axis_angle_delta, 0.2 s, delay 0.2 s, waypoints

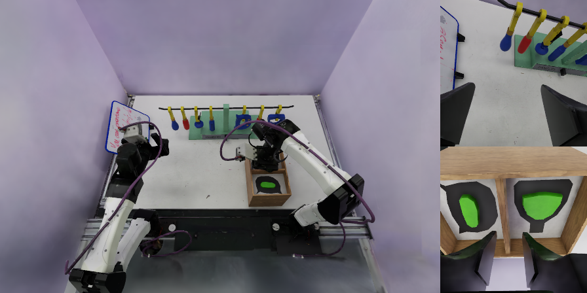R 206 -183 181, 2 12 -99, 100 -4 1, 34. L 279 267 254, 96 -8 -26, 0 -96 28, 88. Camera -165 7 950, 52 1 -86, 0 -100 -1

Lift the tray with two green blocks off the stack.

right position: -0.5 -0.2 0.4; rotation: -0.68 0.32 0.66 3.1; gripper: 3.3
left position: 0.0 0.0 0.0
